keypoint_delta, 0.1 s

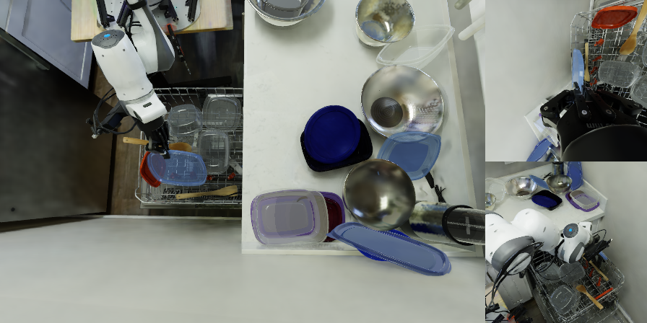R -239 714 136, 13 80 -58, 6 58 81, 8. Camera 752, 0 99 15, 100 0 0

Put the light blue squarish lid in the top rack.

R493533492510506511508496498
